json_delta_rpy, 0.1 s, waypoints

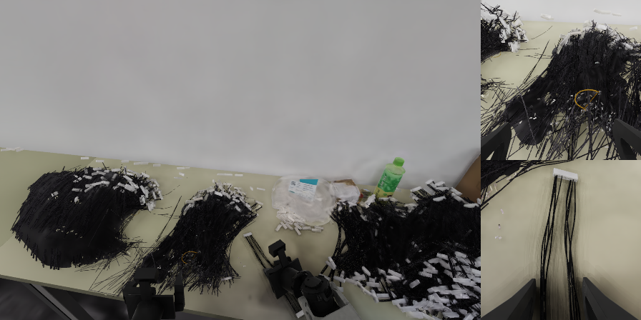R 533 -35 14, 66 41 -63, 53 -85 0, 40. L 451 259 124, 95 2 -32, 2 -100 -2, 87. Base. Camera 153 59 729, 79 0 -61, 1 -100 0

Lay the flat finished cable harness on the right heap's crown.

{"right": {"position": {"x": 0.0, "y": 0.0, "z": -4.0}, "grip": 0.00}, "left": {"position": {"x": 0.0, "y": -0.3, "z": 0.0}}, "base": {"forward": -0.1, "left": 0.0, "turn_left": 0.0}}
